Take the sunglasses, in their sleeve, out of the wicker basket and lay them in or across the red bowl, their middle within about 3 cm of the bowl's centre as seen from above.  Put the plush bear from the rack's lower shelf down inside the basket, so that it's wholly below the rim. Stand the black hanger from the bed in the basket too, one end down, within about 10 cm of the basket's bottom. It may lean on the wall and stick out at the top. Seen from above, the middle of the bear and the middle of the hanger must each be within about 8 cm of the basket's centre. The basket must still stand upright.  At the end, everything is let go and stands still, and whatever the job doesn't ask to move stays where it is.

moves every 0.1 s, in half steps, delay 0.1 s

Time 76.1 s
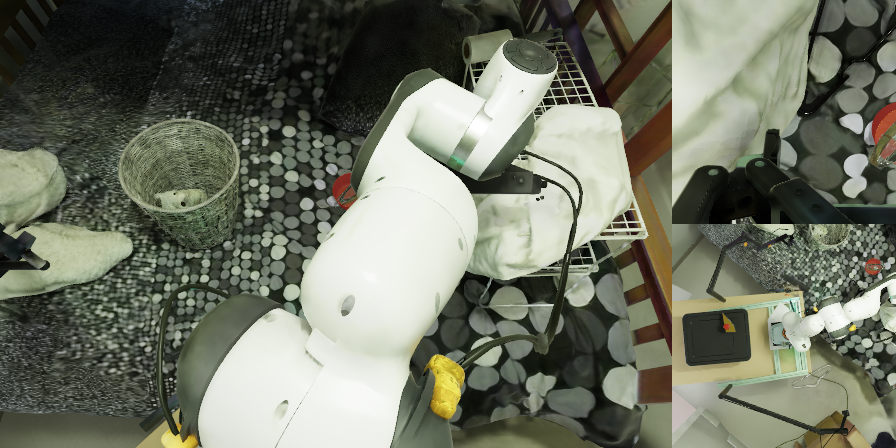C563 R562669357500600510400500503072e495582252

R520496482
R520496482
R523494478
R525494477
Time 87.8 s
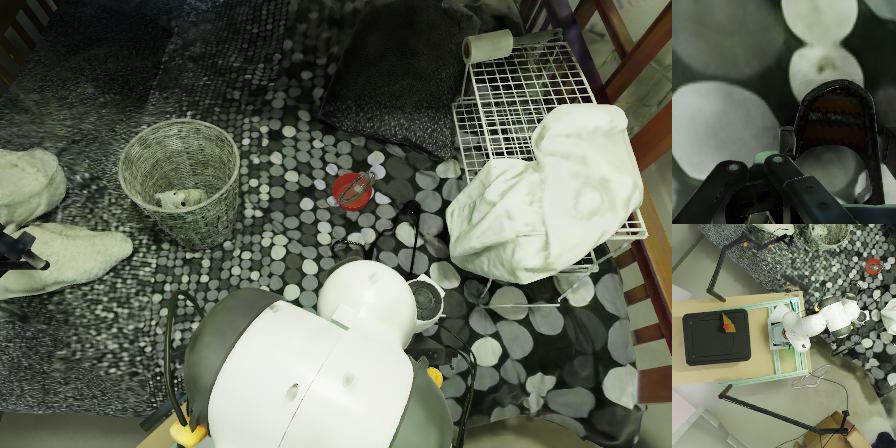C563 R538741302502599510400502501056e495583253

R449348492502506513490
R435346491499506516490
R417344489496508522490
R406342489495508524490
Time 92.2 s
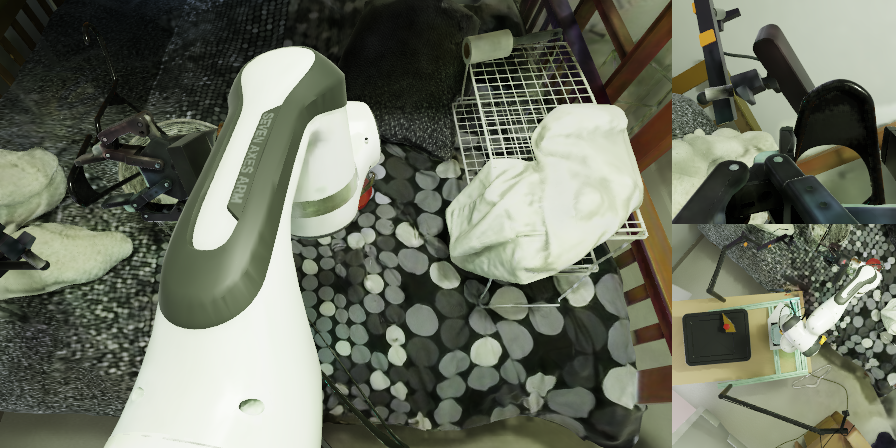C563 R424600316401512489484414548056e476569208

R500504502
R500504502
R500504502
R500504502
R500504502
R500504502
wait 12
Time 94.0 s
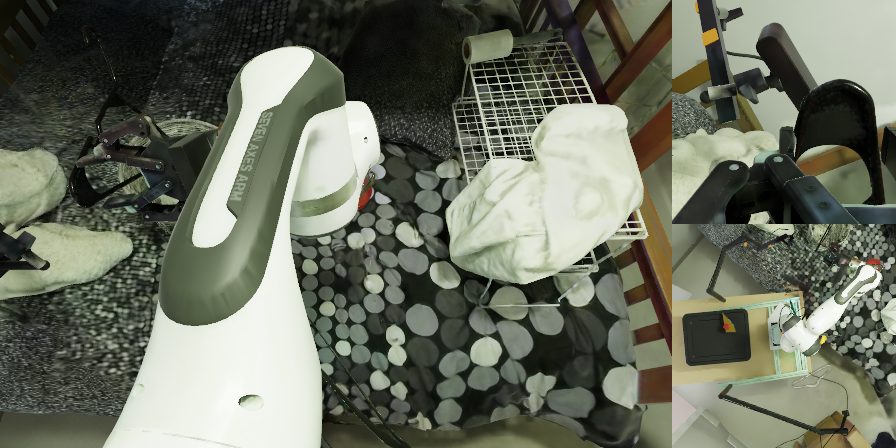C563 R424600316401513489483414548056e476568209

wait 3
R499516524492500498490
R496532550484500499490
R493544572478500498490
R490552588474502497490
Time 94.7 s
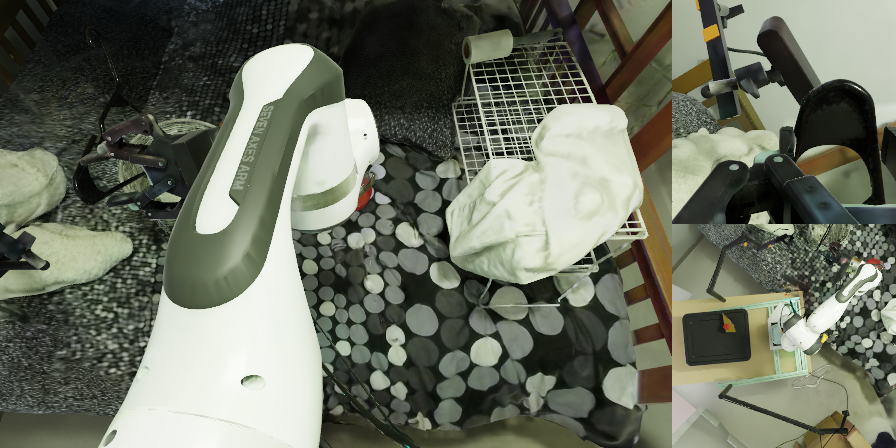C563 R424602319402513488483415550056e476569212

R489554596472502496490
R488550598471502494490
R488550598473502494490
R487552595473504494490
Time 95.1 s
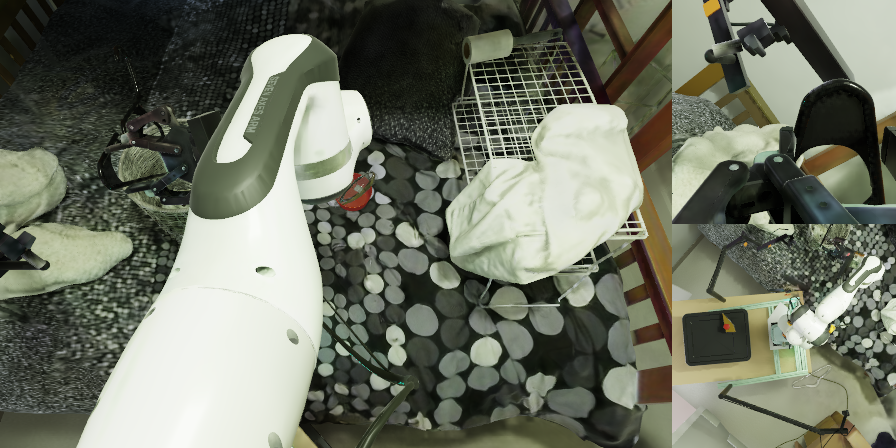C563 R424611330402513486481422559056e477570226

R487548585476504495490
R486554581476504495490
R486560579478506496490
R488554571480506496490
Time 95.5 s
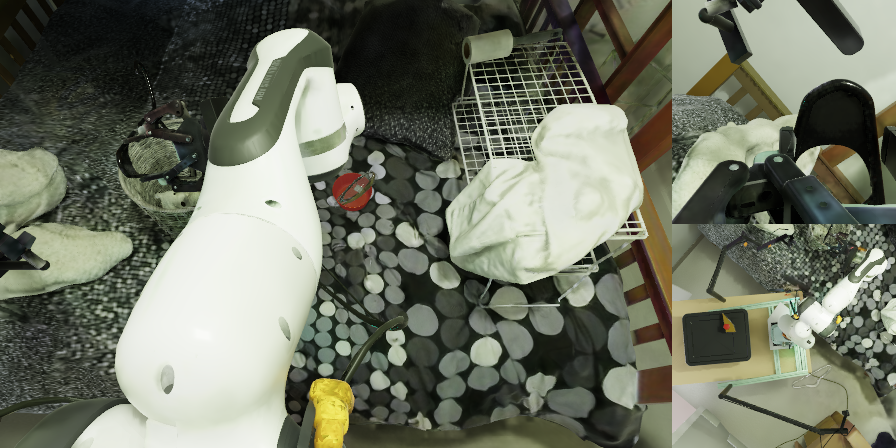C563 R423620340402514484479429567056e477573239

R487562565482506496490
R488568561482506496490
R488554551487506495490
R489560545487506495490
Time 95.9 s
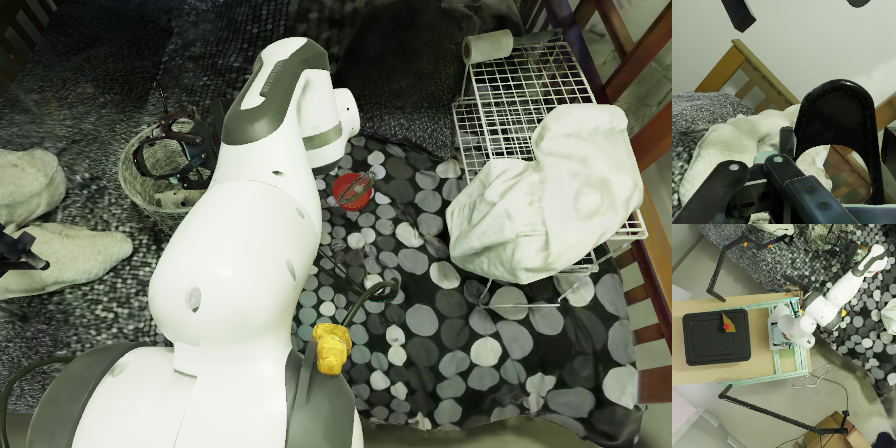C563 R422631347402514483478434572056e477577249

R490566539489506496490
R492572529491506494490
R494576521493506494490
R495554515497506495490
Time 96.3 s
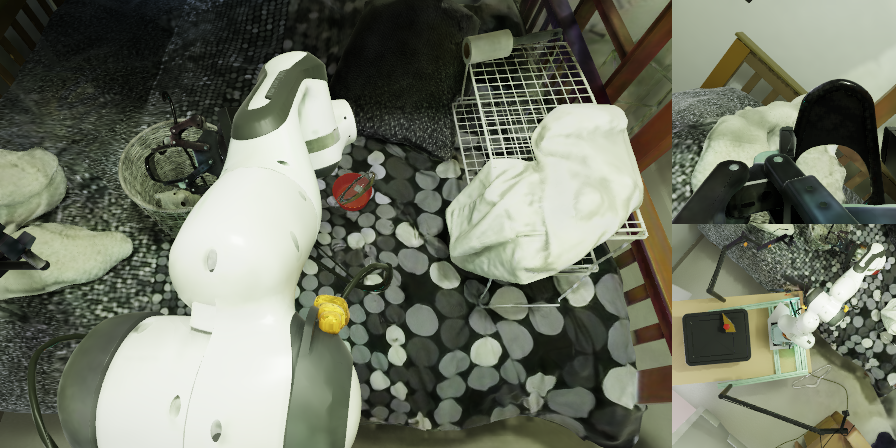C563 R421640350402514483478437575056e477580255

R494550509499504496490
R495546505501504496490
R495538505501504494490
R495538503503504496490
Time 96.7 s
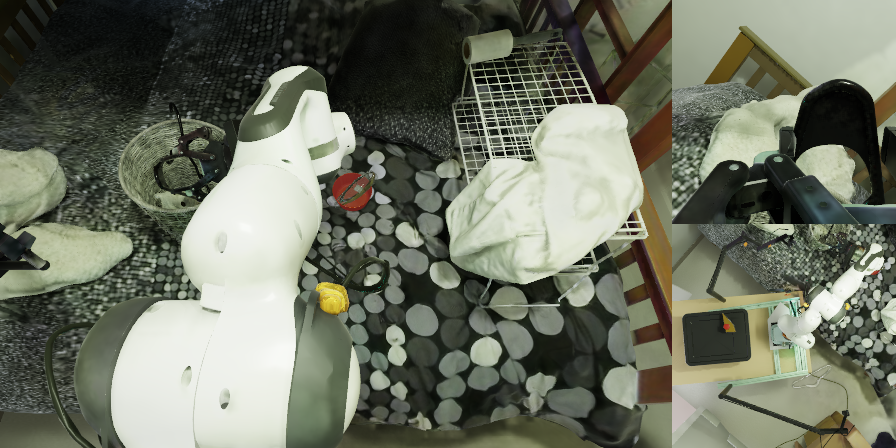C563 R421649351402514483478439576056e478583259

R493534503503504496490
R493532503503504496490
R494528501
R494526501502504498490
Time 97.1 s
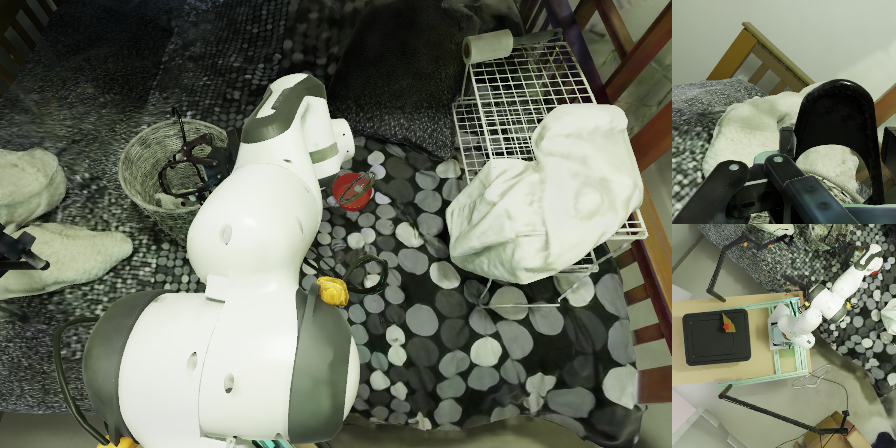C563 R421653351403514482478438575056e478584261

R494524501
R492524500502504498490
R492524500502504500490
R494518501
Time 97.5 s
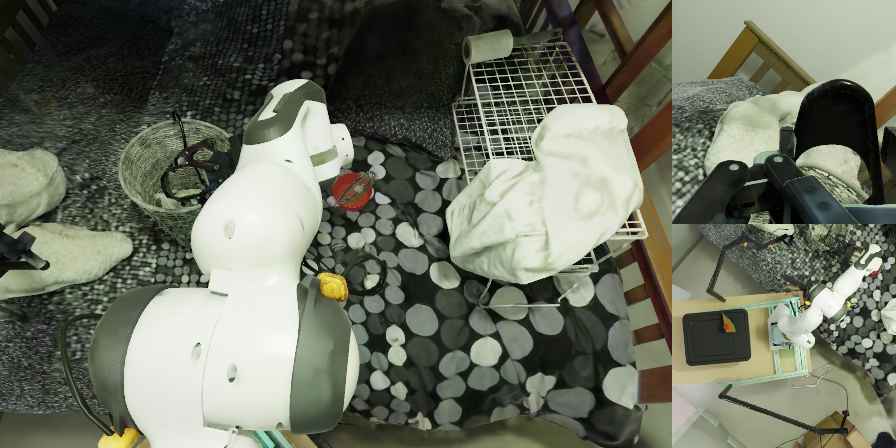C563 R421656351403513482478437574056e478585262

R495512503
R495504503500506498490
R495500503500506498490
R495498503500506498490
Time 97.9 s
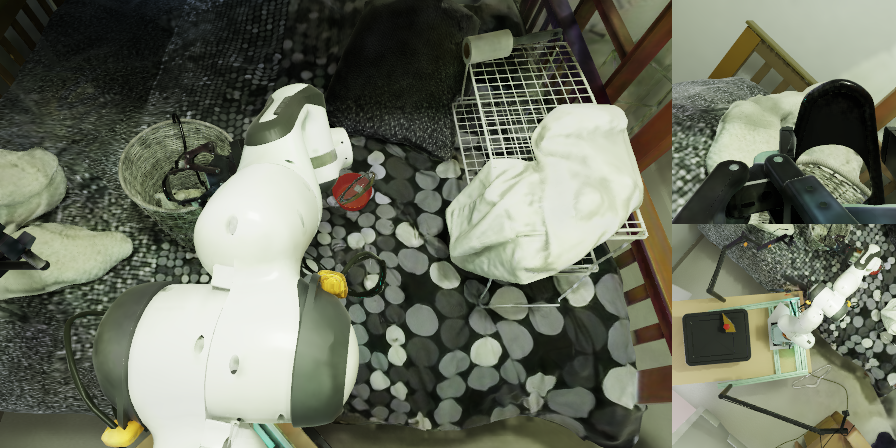C563 R421659351403513482478437574056e478586263

R495498503500506498490
R495498503500506498490
R496496501
R496494499
R496492497
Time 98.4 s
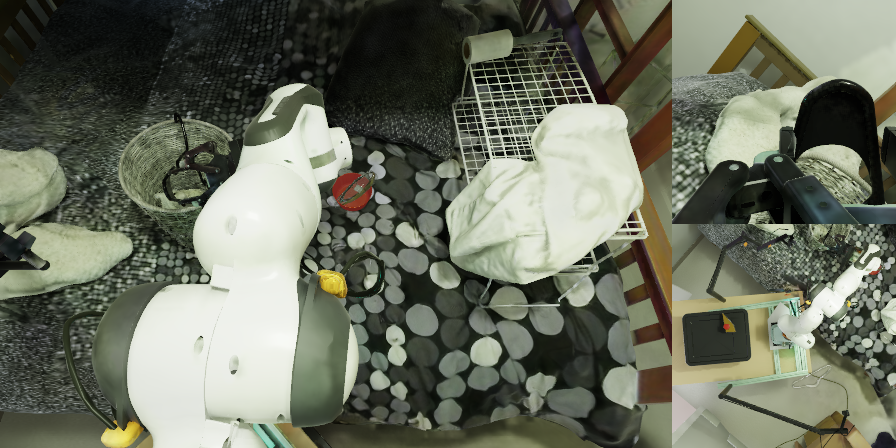C563 R421659352402514483478437574056e478586263

R499492496
R499494496
hold
hold
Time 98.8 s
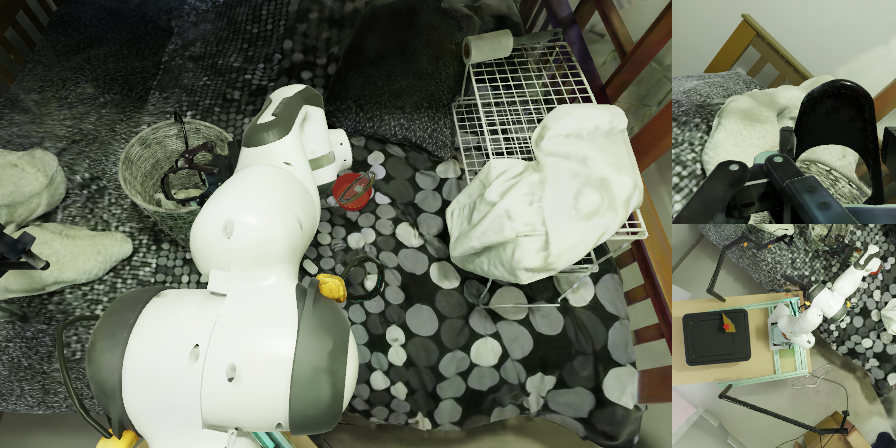C563 R420658351402514484479436574056e477585262

hold
hold
R502502502
R502502502
R502502502
R502502502
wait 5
R500502502500500500518
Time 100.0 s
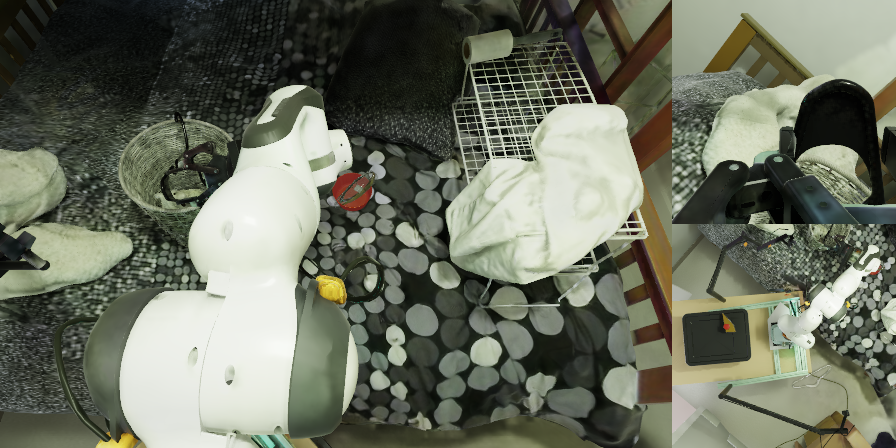C563 R420658351402514484479436574056e477585262

R500502502500500500518
R500502502500500500518
R500502502500500500513
hold
